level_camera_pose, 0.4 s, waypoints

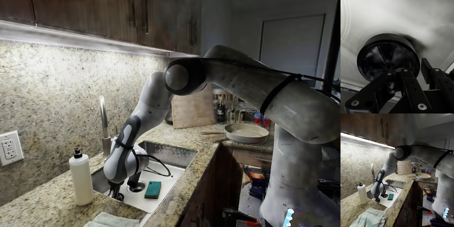R -278 601 684, -22 98 0, -3 -1 -100, 21. Camera 476, 0 25 97, 100 2 0
R430650421478598500497499400021

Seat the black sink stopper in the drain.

R430650421478597500498500400000
